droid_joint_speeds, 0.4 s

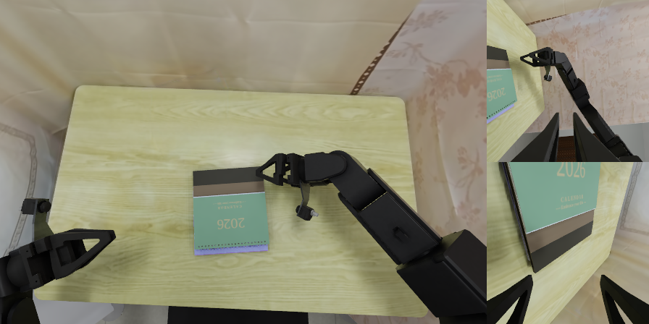R joints -59 30 77 -64 56 7 -54, 530 -84 94, 2 78 -63, -3 63 78, 74. L joints 8 -26 11 107 114 21 -72, 396 210 250, 36 -93 -1, -12 -6 99, 15. Camera 431 -21 671, 22 0 -98, 0 -100 0

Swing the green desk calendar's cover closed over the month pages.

[-0.02, 0.01, 0.00, -0.06, -0.01, 0.08, 0.01, 0.25, 0.00, 0.00, 0.00, 0.00, 0.00, 0.00, 0.00, 0.85]
